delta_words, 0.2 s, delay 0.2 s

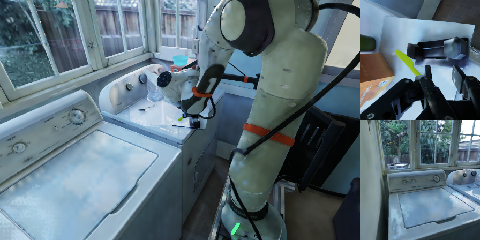R 52 523 878, 33 75 57, 2 60 -80, 34. Camera 647, 0 55 83, 100 0 0

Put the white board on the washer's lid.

R right 23 down 2 near 38 tipaway 12 ccw 6 tipleft 10 open 5
